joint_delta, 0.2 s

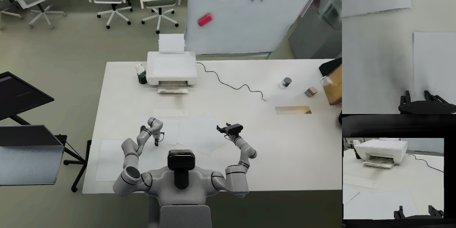R joints 0 122 -56 -95 -128 -66 126, 423 -326 148, 77 21 -60, 26 -96 0, 66. L joints -54 -115 107 48 142 80 -299, 363 145 13, 0 0 -100, 99 -14 0, 39. Camera -145 46 1392, 48 0 -88, -2 -100 0

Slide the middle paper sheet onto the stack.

L500500500500500500500461
